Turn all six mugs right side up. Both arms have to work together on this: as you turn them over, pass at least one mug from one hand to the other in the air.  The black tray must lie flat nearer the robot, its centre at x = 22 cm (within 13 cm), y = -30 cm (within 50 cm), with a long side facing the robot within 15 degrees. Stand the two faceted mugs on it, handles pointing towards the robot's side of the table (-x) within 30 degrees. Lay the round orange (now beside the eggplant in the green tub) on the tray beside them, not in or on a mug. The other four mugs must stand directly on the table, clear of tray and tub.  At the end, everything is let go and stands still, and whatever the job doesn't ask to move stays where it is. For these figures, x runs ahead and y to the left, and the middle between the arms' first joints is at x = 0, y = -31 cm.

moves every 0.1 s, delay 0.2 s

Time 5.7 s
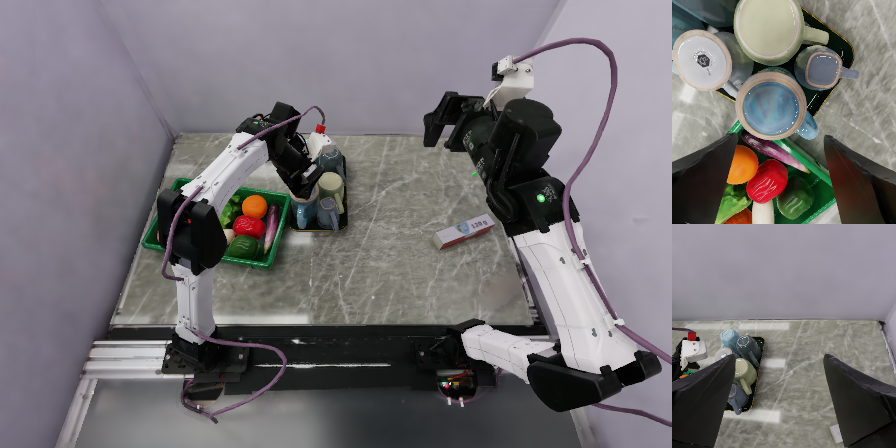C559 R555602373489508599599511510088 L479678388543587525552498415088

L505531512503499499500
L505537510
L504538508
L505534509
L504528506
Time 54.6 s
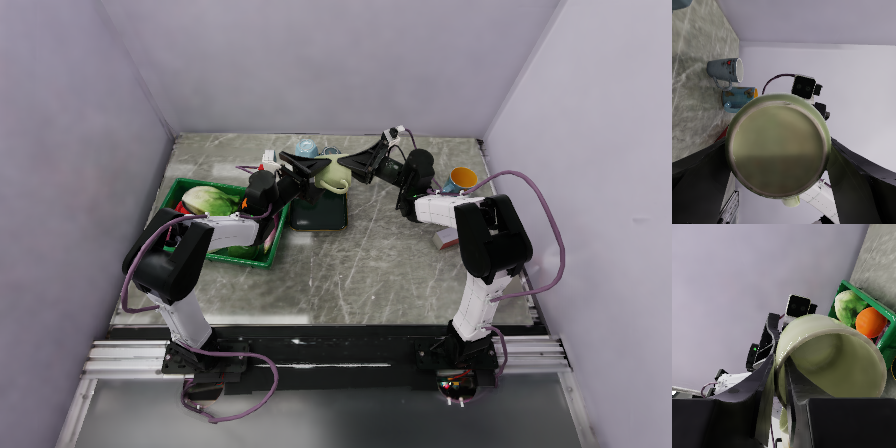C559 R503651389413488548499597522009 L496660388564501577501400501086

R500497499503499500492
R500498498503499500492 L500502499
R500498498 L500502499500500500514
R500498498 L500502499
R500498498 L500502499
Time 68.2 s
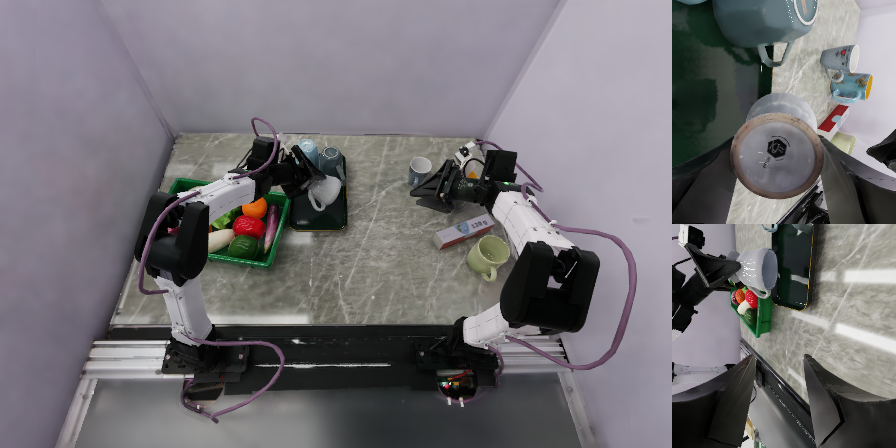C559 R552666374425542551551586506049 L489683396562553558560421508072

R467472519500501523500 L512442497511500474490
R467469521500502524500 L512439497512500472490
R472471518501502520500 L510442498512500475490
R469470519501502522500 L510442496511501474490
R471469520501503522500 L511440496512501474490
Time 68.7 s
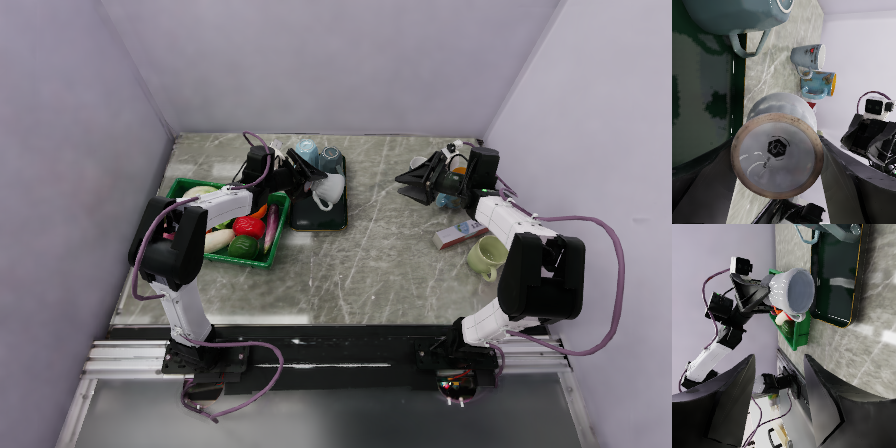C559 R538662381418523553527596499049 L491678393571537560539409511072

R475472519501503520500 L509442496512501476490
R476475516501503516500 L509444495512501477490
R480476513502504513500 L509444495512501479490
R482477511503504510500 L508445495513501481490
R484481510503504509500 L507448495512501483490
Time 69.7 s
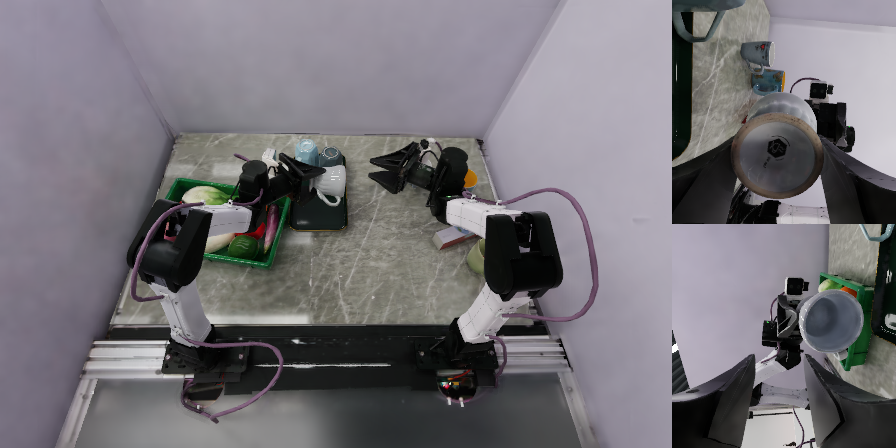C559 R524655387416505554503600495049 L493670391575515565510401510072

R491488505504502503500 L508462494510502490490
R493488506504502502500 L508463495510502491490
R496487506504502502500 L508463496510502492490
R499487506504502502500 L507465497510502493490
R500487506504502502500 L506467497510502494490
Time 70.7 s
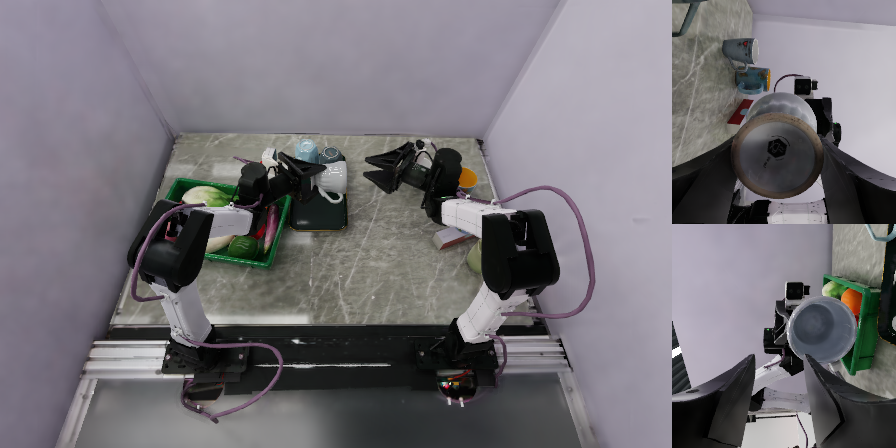C559 R521655388417504556501600496049 L494666389576507564503400507072

R499495501 L500485501504500498490
L499493502
L499500503
R500502499 L499502504
R500502499 L499502504
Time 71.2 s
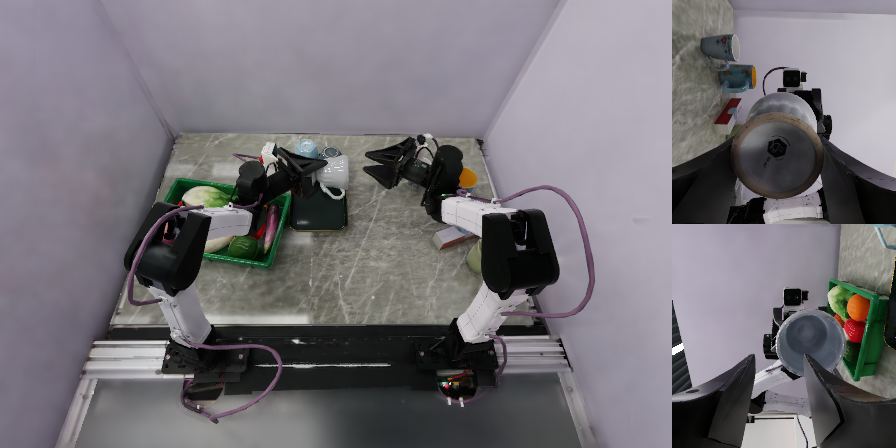C559 R521652389417501556500600499049 L495660388577501563500400501072

R500502499 L499502504
L499502504
L499503503
L500504502
L500505501
L500506501
L499505502
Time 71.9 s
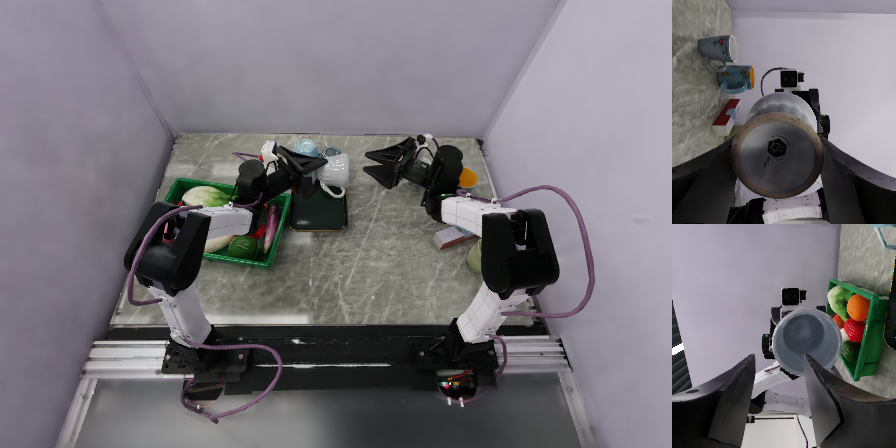C559 R521652389417501556500600499049 L495659388577500563500400500072

L500505501
L500505501
L500505501
L500504501
L500504501
L500503501
L500503501
L500502501
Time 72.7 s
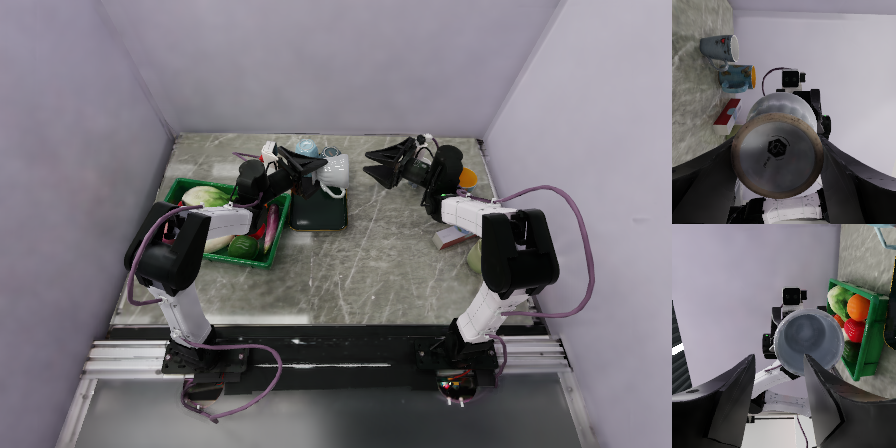C559 R521652389417501556500600499049 L495660389577501563500400502072

R496500501 L501502500
R491498501
R480496502
R471493504
R465492506
R465493506501503500500
R470496507501504500500
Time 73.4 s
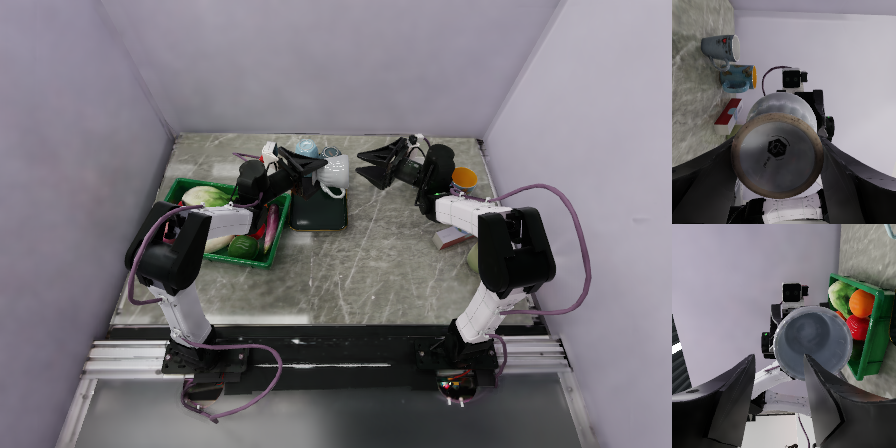C559 R513652388415502553501600498049 L495660389577501563500400502072

R474497507501504500500
R483496508501504500500
R490495508501504500500
R496494506502504500500
R499494506502503501500
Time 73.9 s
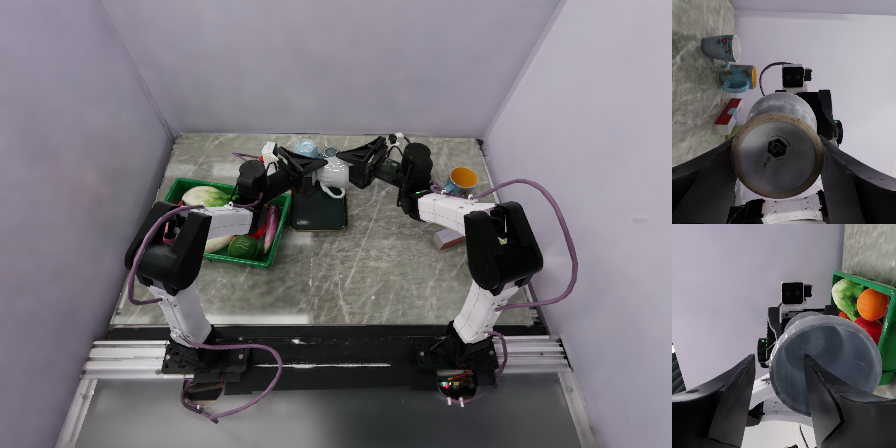C559 R502652389416503554501600497049 L495660389577501563500400502072

R500494504502502501500
R500494503
R500493503
R500493503502502501500
R500493503
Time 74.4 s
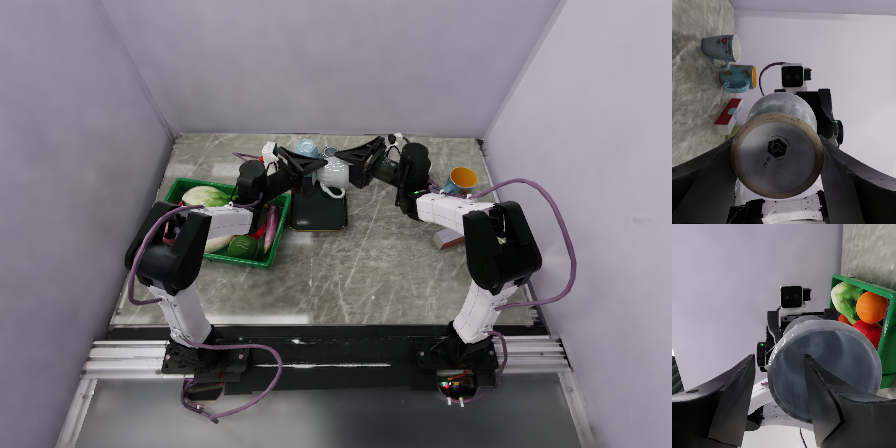C559 R502653389417503555501600496049 L495660389577501563500400502072

R499494502
R499494501502500501460
R499496500502500500460
R500497499501500500462
R500497499501500500489
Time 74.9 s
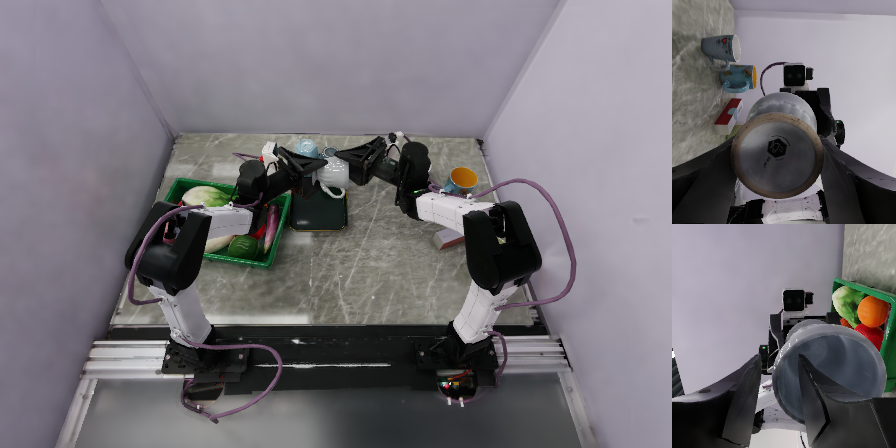C559 R502652390417503556501600497011 L495660389577501563500400501072

R500497499502500500490
R500496499502500501491
R500496499502500501491
R500496499 L500501500498500499516
R500496499 L500501500498500499516
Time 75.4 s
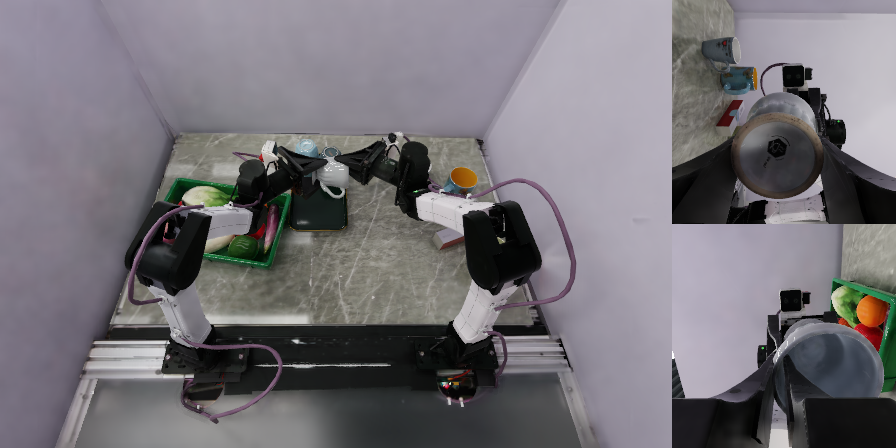C559 R502652390417503556501600497010 L495660389577501564501400500072

R500496499 L500501500498500499515
R500496498501499501493 L500503499
R500496499501499501493 L500505499
R501497499501499501493 L500506499
R501497499 L500506499
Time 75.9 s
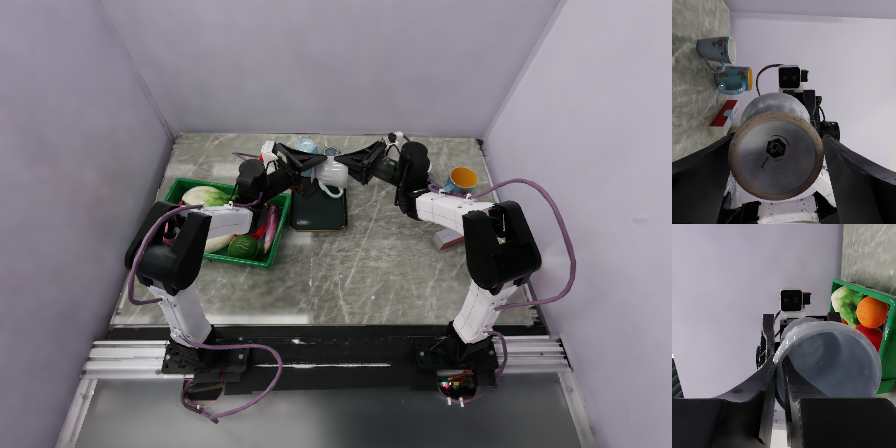C559 R502652390418503557502600497008 L495659389577500564498400502087

R504498499 L496505499
R507499500 L493505499
R515500499 L485505499501501502500
R522501498499499499493 L477505499
R527506502500499493493 L473507504505502505500
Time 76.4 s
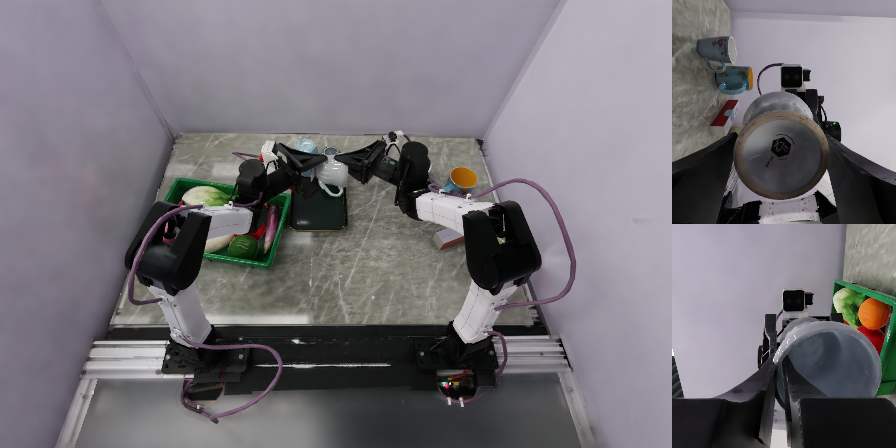C559 R502651390417501556501600499008 L495659389577500563499400501087

R528509504500499488493 L475509507508503508500
R523512506501498481493 L484511510514506512500
R518512506501497476493 L491512515518508515500
R515508508502496473493 L493513521520509517500
R516509508502496471493 L493515522521509519500
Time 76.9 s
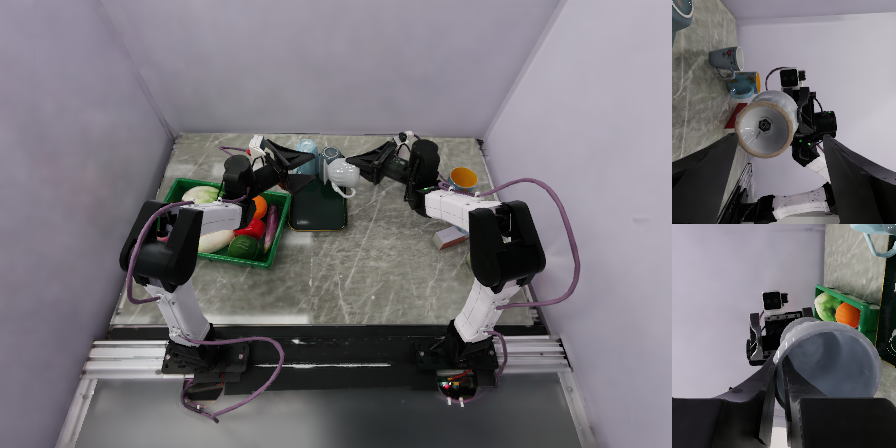C559 R510657394419513557515599498008 L486659393579499561506401490087

R518516507500496469493 L492518522520509519500
R520524508499497468493 L492520521520509520500
R522532509497498467493 L492523521519509520500
R523540510495499467493 L491524521518509520500
R524545509494500466493 L490524522518509519500
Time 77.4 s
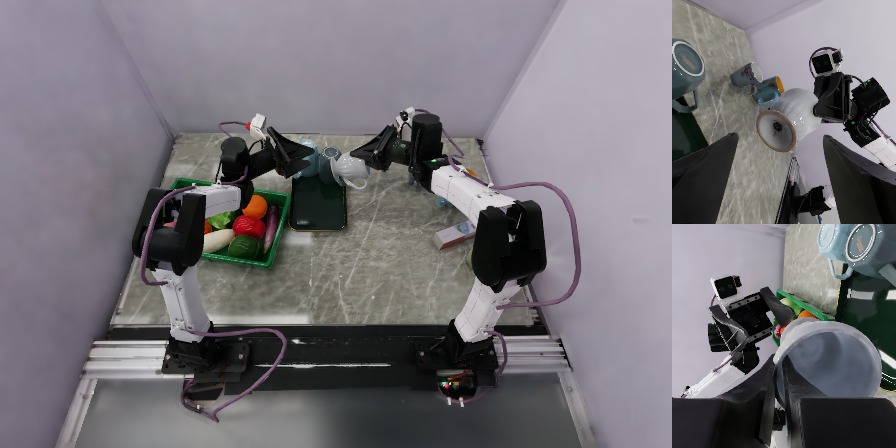C559 R514656400424532557545589509008 L484661403585498553523411460087

R524543507494499466493 L490525521518509519500
R523538506495499467493 L490526521517509519500
R522533505495498467493 L490526521517508520500
R522532504496498467493 L490525521517508519500
R520532503495497467493 L489526520517508519500
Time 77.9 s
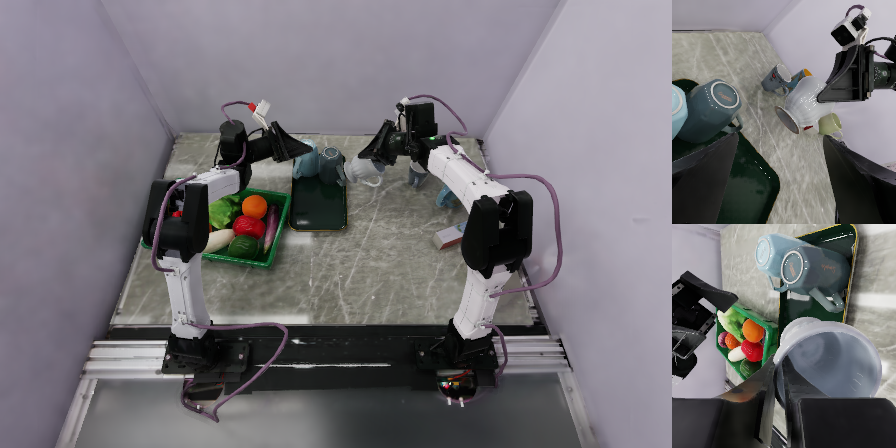C559 R522667409444559559576564508008 L482664414589503545536435433087

R520533501495497466493 L488527520516509519500
R521532501495498466493 L488529520516509519500
R524531501495498466493 L488529520515509519500
R525529501496498466493 L488530518515508519500
R526528502496498466493 L488530517515509519500
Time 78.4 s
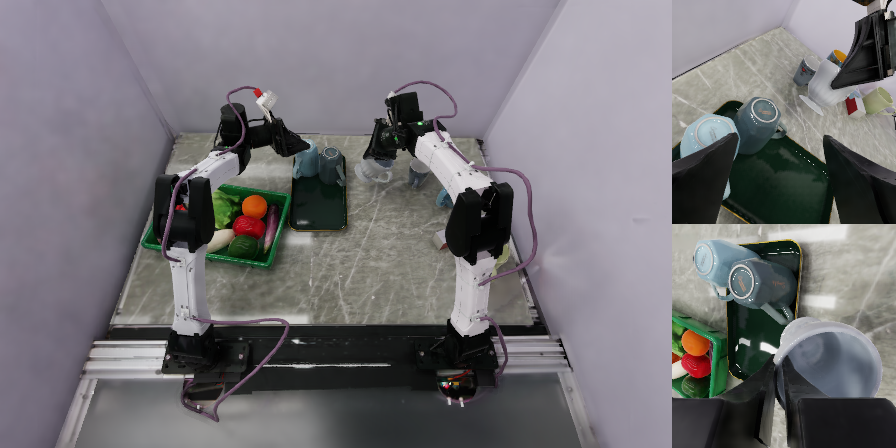C559 R525674414464572559592538510008 L479667423591509540540462417087

R527527502496499466493 L488530516514508519500
R524521498495499473493 L490528509508507514500
R522520495495499477493 L490529504504506512500
R521519491494499481493 L491529501501505509500
R519517492495500483493 L492527502501505508500
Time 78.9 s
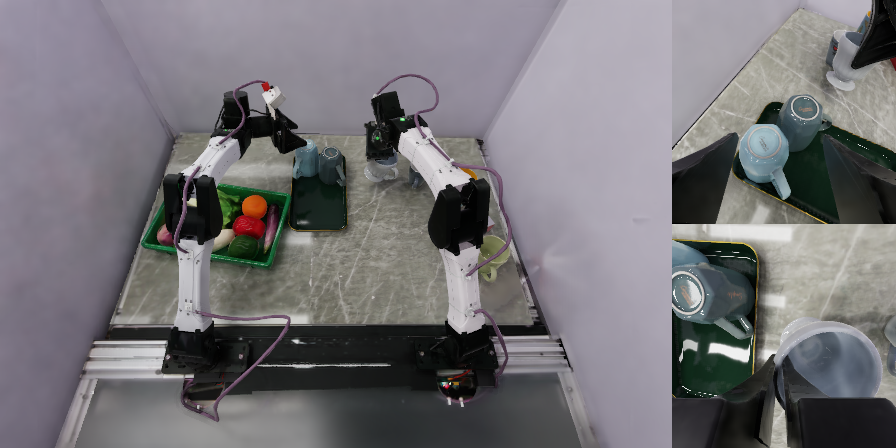C559 R529682418485579559599510512008 L477671432591518536538491408087

R516516493496500485493 L493524502500504506500
R514514493496500487493 L494522500499503505500
R512513493496499489493 L494520498497503503500
R512514493496500490493 L495520497496502503500
R511516492495500491493 L495519498496502502500
